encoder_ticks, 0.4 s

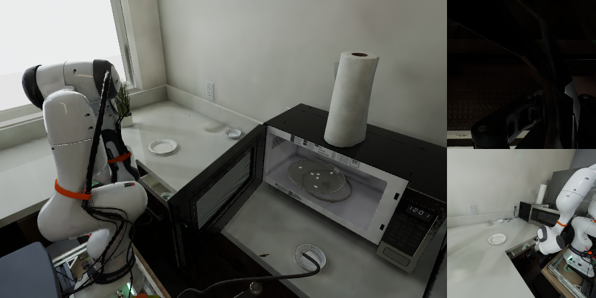R joints 75 15 -16 -150 -102 156 156, 248 334 -82, 54 3 -84, -6 100 0, 0. Camera -76 -587 751, 56 64 -53, 75 -66 0
2904,2222,1866,338,884,3826,3819,0

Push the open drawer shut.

2892,2267,1839,394,828,3799,3848,0
